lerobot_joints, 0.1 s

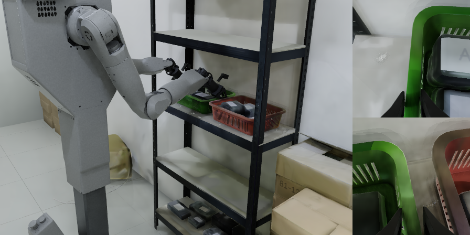R joints -26 -1 12 73 -34 -44 -42, 788 -176 508, 70 -22 -68, -30 -95 0, 23. L joints 39 24 -43 -73 65 40 -37, 801 148 514, 71 0 -71, -2 -100 -1, 17. Torso joints -75. Base. Camera -706 -1443 1096, 62 70 -34, 75 -67 0
{"right_j1.pos": -26.0, "right_j2.pos": -1.2, "right_j3.pos": 12.5, "right_j4.pos": 73.4, "right_j5.pos": -33.6, "right_j6.pos": -43.9, "right_j7.pos": -42.1, "right_grip.pos": 26, "left_j1.pos": 38.6, "left_j2.pos": 23.5, "left_j3.pos": -43.0, "left_j4.pos": -72.8, "left_j5.pos": 65.3, "left_j6.pos": 40.3, "left_j7.pos": -37.1, "left_grip.pos": 19, "t1.pos": -74.7, "forward.pos": 0.0, "left.pos": 0.0, "turn_left.pos": 0.0}

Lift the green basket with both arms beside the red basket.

{"right_j1.pos": -26.7, "right_j2.pos": -2.4, "right_j3.pos": 13.4, "right_j4.pos": 72.7, "right_j5.pos": -34.8, "right_j6.pos": -43.1, "right_j7.pos": -42.0, "right_grip.pos": 0, "left_j1.pos": 40.3, "left_j2.pos": 24.3, "left_j3.pos": -46.0, "left_j4.pos": -71.9, "left_j5.pos": 67.9, "left_j6.pos": 38.3, "left_j7.pos": -37.2, "left_grip.pos": 0, "t1.pos": -74.7, "forward.pos": 0.0, "left.pos": -0.2, "turn_left.pos": 0.0}
